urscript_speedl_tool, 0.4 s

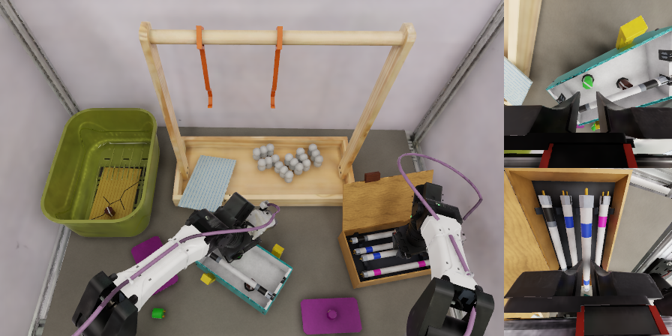R 415 958 298, 26 97 -1, 17 -5 -98, 15. L -39 943 300, 32 93 19, 51 0 -86, 34. Camera 1050, 1 86 50, 100 -1 0

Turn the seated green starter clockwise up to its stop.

speedl(in_tool([0.000, 0.000, 0.000, 0.00, 0.00, 0.00]), a=5) # right
rq_move(255) # right
speedl(in_tool([-0.001, -0.003, 0.002, 0.00, 0.00, 0.00]), a=5) # left
rq_move(156) # left
